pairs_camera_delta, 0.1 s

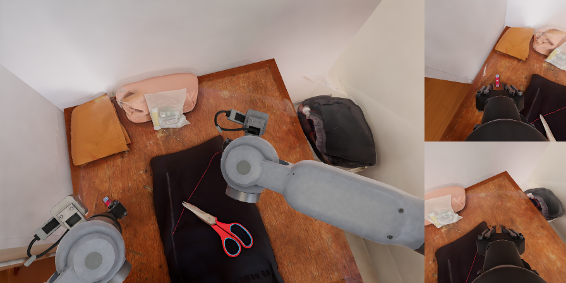R 77 11 753, 7 -9 99, 98 20 -5, 17. L -254 169 699, -25 0 97, 74 -64 19, 32. Camera 752, 0 -28 -96

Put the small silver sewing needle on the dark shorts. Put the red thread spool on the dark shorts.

R: position x=+2 y=-2 z=+13 rotation rx=-0.2 ry=+1.9 rz=+4.8 grip=+1 | L: position x=-4 y=-1 z=+9 rotation rx=-0.1 ry=+0.2 rz=+0.6 grip=+1
